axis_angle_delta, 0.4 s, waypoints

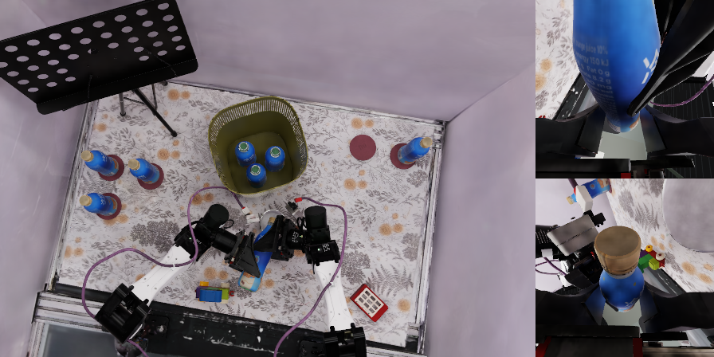R 290 -38 171, -6 90 -43, -26 -43 -86, 52. L 226 -36 186, -31 -93 -21, 11 -25 96, 53. Camera 300 -60 1547, 14 2 -99, 16 -99 0

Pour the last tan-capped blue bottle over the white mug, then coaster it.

right position: 0.5 -0.2 2.2; rotation: -0.27 -0.96 -0.07 35.0; gripper: 1.3
left position: -0.5 -0.2 -1.5; rotation: -0.25 -0.97 -0.01 34.7; gripper: 1.2
